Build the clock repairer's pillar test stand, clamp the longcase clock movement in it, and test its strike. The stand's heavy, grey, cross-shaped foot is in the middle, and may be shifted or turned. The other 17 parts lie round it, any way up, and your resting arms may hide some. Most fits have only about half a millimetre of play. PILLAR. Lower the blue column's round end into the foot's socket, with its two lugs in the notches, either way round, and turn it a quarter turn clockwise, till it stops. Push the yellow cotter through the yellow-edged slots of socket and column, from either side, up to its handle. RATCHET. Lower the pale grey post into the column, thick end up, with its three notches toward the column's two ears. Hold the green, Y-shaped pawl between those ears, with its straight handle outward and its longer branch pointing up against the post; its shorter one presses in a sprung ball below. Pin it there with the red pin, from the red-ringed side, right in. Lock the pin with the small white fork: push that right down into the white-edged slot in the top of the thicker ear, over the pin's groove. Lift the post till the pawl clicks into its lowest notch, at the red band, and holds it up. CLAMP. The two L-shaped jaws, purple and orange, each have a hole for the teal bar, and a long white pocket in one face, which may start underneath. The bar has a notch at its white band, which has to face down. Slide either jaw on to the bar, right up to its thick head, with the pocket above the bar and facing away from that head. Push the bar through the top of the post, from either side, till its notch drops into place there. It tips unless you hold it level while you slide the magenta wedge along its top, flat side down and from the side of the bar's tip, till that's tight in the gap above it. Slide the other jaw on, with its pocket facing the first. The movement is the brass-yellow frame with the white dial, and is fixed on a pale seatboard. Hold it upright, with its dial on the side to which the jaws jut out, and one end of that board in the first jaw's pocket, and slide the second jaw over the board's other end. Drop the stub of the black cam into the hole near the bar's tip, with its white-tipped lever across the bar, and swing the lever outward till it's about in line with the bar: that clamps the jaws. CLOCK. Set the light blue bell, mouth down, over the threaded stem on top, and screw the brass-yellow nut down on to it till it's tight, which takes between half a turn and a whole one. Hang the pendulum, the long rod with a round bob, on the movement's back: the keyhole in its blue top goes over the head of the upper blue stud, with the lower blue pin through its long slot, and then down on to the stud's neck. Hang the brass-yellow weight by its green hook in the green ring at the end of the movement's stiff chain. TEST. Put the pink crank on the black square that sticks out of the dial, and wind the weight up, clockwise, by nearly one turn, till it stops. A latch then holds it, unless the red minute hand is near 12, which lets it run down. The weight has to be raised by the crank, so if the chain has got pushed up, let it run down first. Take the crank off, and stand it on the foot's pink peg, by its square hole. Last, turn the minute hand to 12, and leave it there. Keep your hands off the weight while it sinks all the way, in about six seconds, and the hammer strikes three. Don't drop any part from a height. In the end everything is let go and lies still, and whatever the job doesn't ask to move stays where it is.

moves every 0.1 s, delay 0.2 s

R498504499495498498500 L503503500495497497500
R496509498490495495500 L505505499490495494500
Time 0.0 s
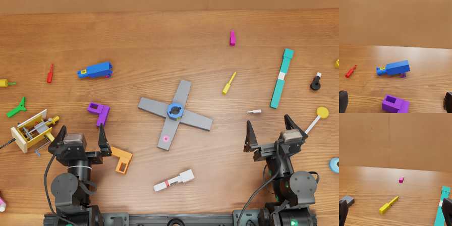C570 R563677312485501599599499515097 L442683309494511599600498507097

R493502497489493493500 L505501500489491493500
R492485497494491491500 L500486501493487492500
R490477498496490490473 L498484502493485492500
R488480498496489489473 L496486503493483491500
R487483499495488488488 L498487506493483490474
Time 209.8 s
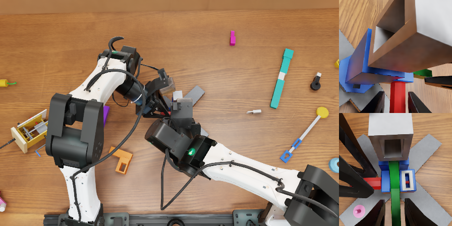C570 R507701317495574567600501506021 L499704324572562469508448415025

R500482476495501504521 L488492504501499500500
R504476485493508511510 L481484508
R506475496492514517500 L472479511
R509479503490517519500 L477485512504500500500
R515483506489519519500 L486495508504501500500
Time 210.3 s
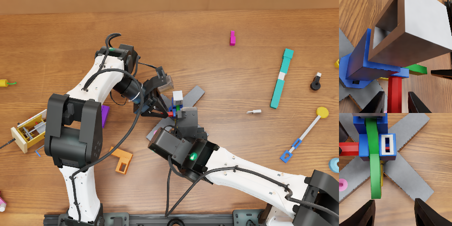C570 R512702309501581559600494506041 L498702324572562468509447416025

R518485507488519520500 L493501501
R519486507488519520500 L495502500
R521487509488518520500 L495501500
R521488509488518520500 L495500500
R523490510488517520500 L496500500
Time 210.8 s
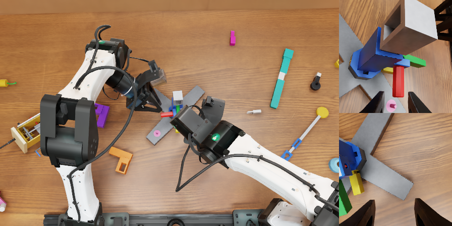C570 R525699312502590544597509477041 L493698327572562470509449415025

R524490511488516520500 L497500501
R524491512489515519500 L498500501
R523492514490514519500
R510492510494508515500
R511496511493508514500
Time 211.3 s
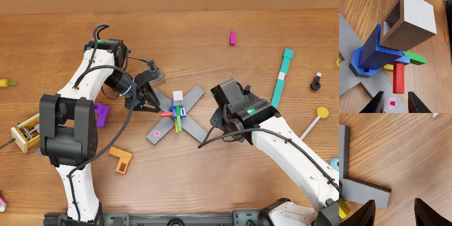C570 R542700317497596528583518447041 L492698327572563470509449414025

R517499512491509514500
R514498512493508512500
R514499513493508513500
R517499516492510515500
R514499514494508512500
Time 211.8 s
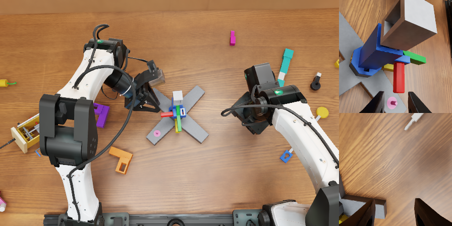C570 R553701320490598519571520432041 L492698327572563470509449414025

R514500515494509512500
R517500516493510514500
R525503520491514515500
R526505520491515516500
R522505520492516516500
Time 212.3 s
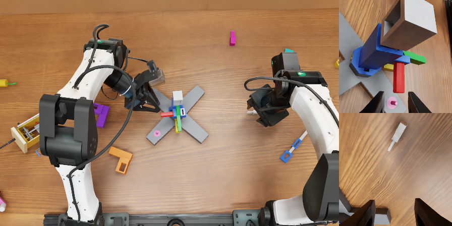C570 R564704325480598508554517417041 L492698327572563470509449414025

R520505521492516516500
R517505520491517516500
R515506519492518516500
R507503515495514512500
R504502514495514512500
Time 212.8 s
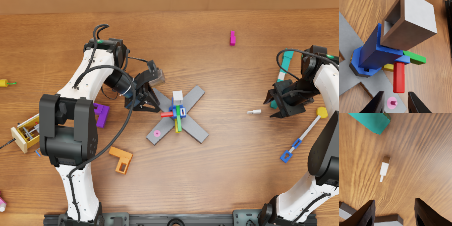C570 R577709330466594497531508405041 L492698327572563470509449414025

R503502514494514512500
R504503514495513511500
R500505510497510509500
R495503509499507507500
R493503509500506506500
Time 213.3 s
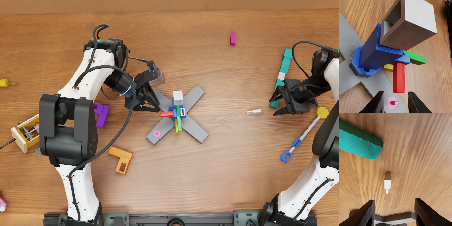C570 R582713333456590494516501401041 L492698327572563470509449414025

R493505509500506506500
R492506508499505505500
R492508508499505505500
R492506507500504505500
R492503506500503505500
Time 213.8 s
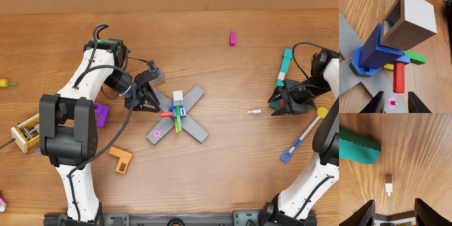C570 R581715333453588493511498401041 L492698327572563470509449414025

R492501505500503505500
R493501504500502504500
R493501504500502504500
R493501504501502504500
R494501504501502503500
